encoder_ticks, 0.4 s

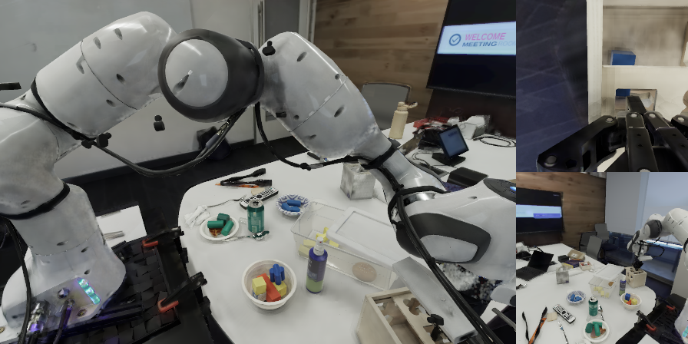R joints -25 62 -17 -74 21 135 -29, 593 -438 124, 2 0 -100, 33 94 1, 1. Camera 136 -516 652, 45 77 -46, 86 -51 -2
1767,2756,1859,1203,2289,3580,1717,1

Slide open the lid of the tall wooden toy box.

1767,2756,1859,1206,2277,3571,1733,0
